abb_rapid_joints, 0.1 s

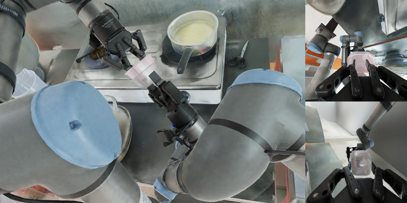R joints -23 -144 -98 106 82 -93, 414 220 342, 41 60 69, -31 -62 72, 64. L joints -67 -99 -79 -134 69 -30, 427 237 362, -43 -58 -69, 85 -52 -10, 36. Camera 11 -23 843, 51 34 -79, 20 -94 -27
T_ROB_R: MoveAbsJ [-23.5,-143.8,-98.5,105.9,82.0,-93.0], vmax, fine, tool0;
T_ROB_R: g_MoveTo 64.2;
T_ROB_L: MoveAbsJ [-67.0,-98.9,-79.4,-133.6,69.2,-30.4], vmax, fine, tool0;
T_ROB_L: g_MoveTo 36.3;

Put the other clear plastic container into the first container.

T_ROB_R: g_MoveTo 64.6;
T_ROB_L: MoveAbsJ [-67.1,-98.9,-79.5,-133.6,69.2,-30.4], vmax, fine, tool0;
T_ROB_L: g_MoveTo 36.8;
